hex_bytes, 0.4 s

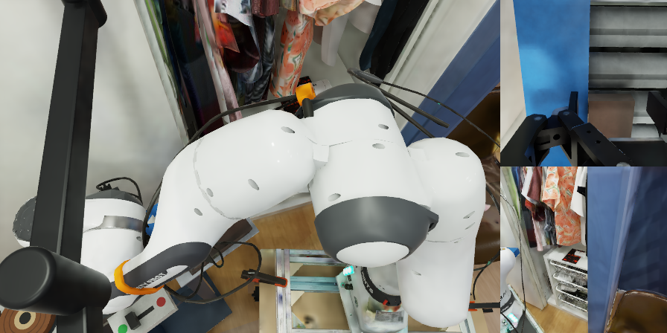R -309 803 153, 0 100 0, 60 0 -80, 68. Camera 968, 0 89 45, 100 0 0

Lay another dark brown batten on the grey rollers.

7F38078158018077FF3BF
